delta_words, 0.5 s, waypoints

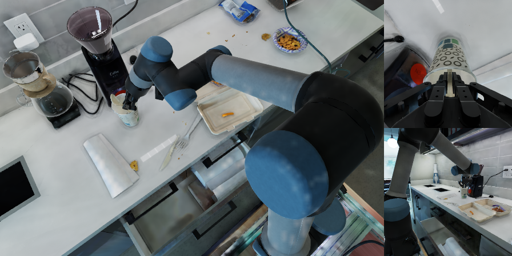R -224 729 453, -48 87 -4, 8 0 -100, 8. Camera 841, 0 90 44, 100 0 0

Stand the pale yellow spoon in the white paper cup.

R right 4 up 11 near 4 tipaway 2 ccw 3 tipright 3 open 18
